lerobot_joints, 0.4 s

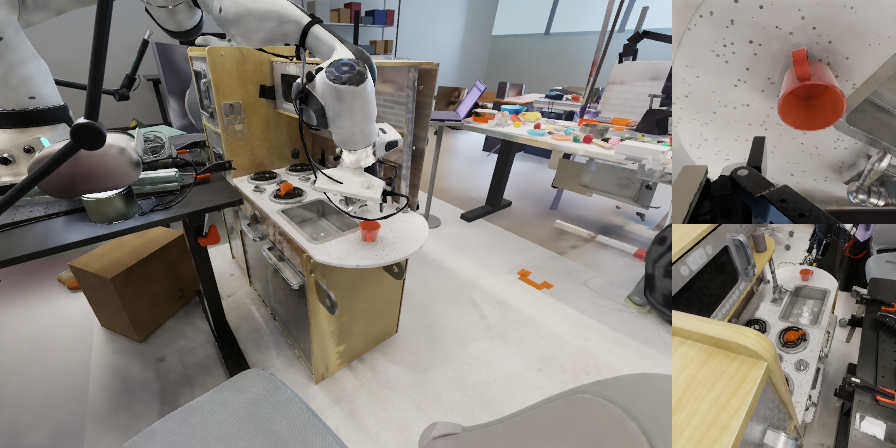R joints -11 75 -43 -74 84 118 -117, 607 -415 109, 33 24 -91, -58 81 1, 83. Camera 186 -949 447, 46 74 -49, 85 -53 0
{"j1.pos": -11.0, "j2.pos": 74.6, "j3.pos": -43.2, "j4.pos": -73.8, "j5.pos": 83.9, "j6.pos": 118.5, "j7.pos": -116.7, "grip.pos": 95}

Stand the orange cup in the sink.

{"j1.pos": -10.0, "j2.pos": 77.7, "j3.pos": -43.6, "j4.pos": -70.6, "j5.pos": 82.4, "j6.pos": 120.8, "j7.pos": -113.1, "grip.pos": 94}
